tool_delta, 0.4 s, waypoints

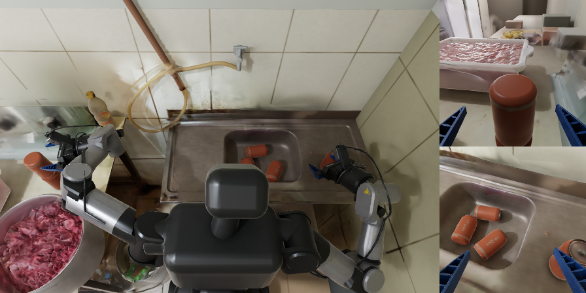R 426 919 527, -29 58 76, 93 -3 37, 101. L -695 879 527, -97 16 -17, -17 0 98, 101. Camera 1264, 0 84 55, 100 0 0

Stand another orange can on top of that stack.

L518501478499499499501
